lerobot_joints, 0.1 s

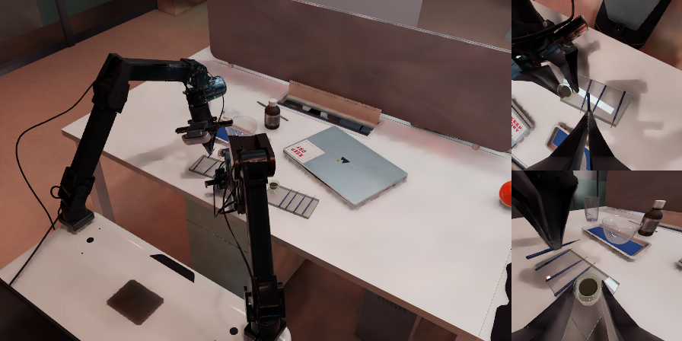R joints 42 128 56 57 -7 -2, 385 74 29, 63 73 -28, 76 -65 0, 35. L joints -14 122 104 -71 19 141, 381 141 75, -12 -32 -94, -42 87 -24, 2. Camera -508 -617 940, 65 43 -63, 56 -83 0
{"right_j1.pos": 41.7, "right_j2.pos": 128.2, "right_j3.pos": 55.7, "right_j4.pos": 57.1, "right_j5.pos": -6.5, "right_j6.pos": -2.2, "right_grip.pos": 40, "left_j1.pos": -13.7, "left_j2.pos": 122.4, "left_j3.pos": 103.9, "left_j4.pos": -71.4, "left_j5.pos": 19.2, "left_j6.pos": 140.9, "left_grip.pos": 3}

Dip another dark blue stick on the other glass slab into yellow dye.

{"right_j1.pos": 41.7, "right_j2.pos": 128.2, "right_j3.pos": 55.7, "right_j4.pos": 57.1, "right_j5.pos": -6.5, "right_j6.pos": -2.2, "right_grip.pos": 31, "left_j1.pos": -9.5, "left_j2.pos": 121.6, "left_j3.pos": 102.0, "left_j4.pos": -69.2, "left_j5.pos": 38.5, "left_j6.pos": 124.1, "left_grip.pos": 0}
